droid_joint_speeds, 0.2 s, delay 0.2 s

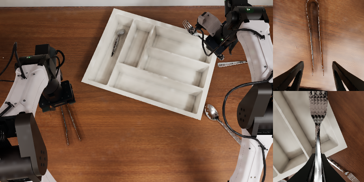R joints -1 133 123 -67 -7 -44, 511 -234 112, 22 12 -97, 68 -73 7, 12. L joints 5 108 76 -63 1 -12, 319 274 66, -11 -5 -99, 29 -96 1, 57. Camera 59 51 903, 34 -3 -94, -2 -100 2

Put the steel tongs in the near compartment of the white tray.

[0.08, 0.19, -0.10, 0.31, -0.04, -0.43, 1.00, 0.00, 0.01, 0.00, -0.01, 0.00, 0.00, 0.39]
